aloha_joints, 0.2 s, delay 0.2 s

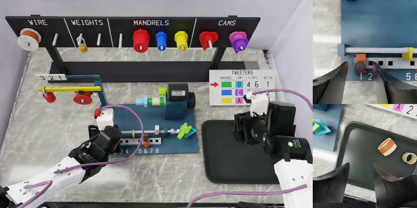R joints -6 62 58 -48 -13 -17, 268 -305 191, 62 17 -76, 27 -96 1, 47. L joints -40 79 37 -7 -29 -30, 288 154 69, 74 1 -67, 1 -100 0, 50. Camera -24 5 951, 46 -3 -89, -2 -100 3
[-0.690, 1.385, 0.646, -0.129, -0.512, -0.521, 0.58, -0.106, 1.074, 1.007, -0.842, -0.234, -0.292, 0.54]

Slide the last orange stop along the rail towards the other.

[-0.690, 1.385, 0.646, -0.128, -0.511, -0.521, 0.11, -0.106, 1.074, 1.007, -0.842, -0.234, -0.292, 0.53]
